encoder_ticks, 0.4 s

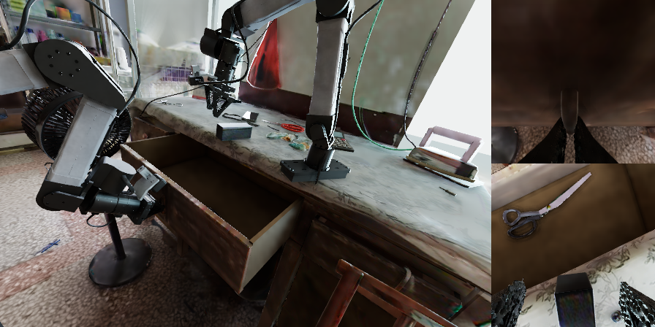R joints 39 100 76 -56 -9 -55, 257 -154 353, 2 22 -97, 100 8 4, 80. L joints -78 162 45 82 -16 -10, 125 13 76, 42 -71 -56, -86 -51 0, 9. Camera -391 -21 498, 82 -35 -44, -32 -94 15
2495,3191,2911,1414,1944,1418,80,1156,3894,2558,2983,1866,1933,9

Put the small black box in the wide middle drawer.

2364,3151,2909,1317,1932,1215,80,1156,3894,2558,2983,1866,1933,0
